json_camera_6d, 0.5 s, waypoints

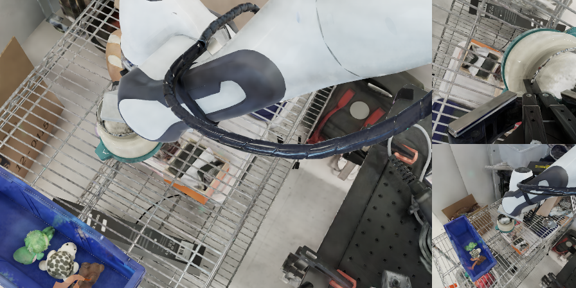R -123 -53 889, -15 41 90, -99 -12 -11, 3. Camera 866, 0 -42 -91
{"arm": {"position": [-0.123, -0.053, 0.889], "rotation": [-0.062, 0.903, -0.425, -0.987, -0.119, -0.109], "gripper": 0.003}}

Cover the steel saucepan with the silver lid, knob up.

{"arm": {"position": [-0.122, -0.053, 0.888], "rotation": [-0.062, 0.903, -0.425, -0.987, -0.119, -0.109], "gripper": 0.022}}
